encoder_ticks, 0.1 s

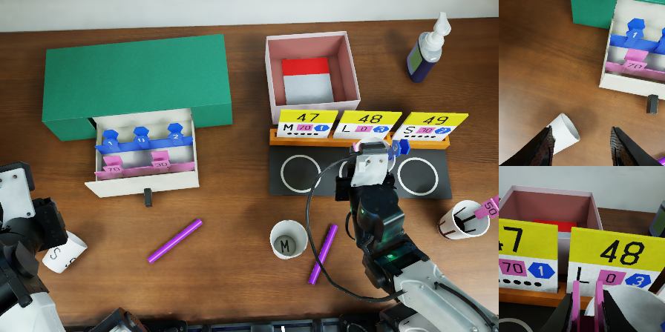R joints 22 63 14 30 25 0, 329 -194 152, 96 -6 -28, -2 -99 13, 17. L joints 37 52 59 -61 14 18, 212 361 241, 60 18 -78, 28 -96 0, 36. Camera 26 38 897, 35 -2 -93, -4 -100 1
2298,2760,2210,2387,2329,2051,17,2471,2635,2721,1359,2204,2256,36

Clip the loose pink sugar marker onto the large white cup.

2298,2760,2210,2387,2329,2051,13,2471,2635,2721,1359,2204,2256,37
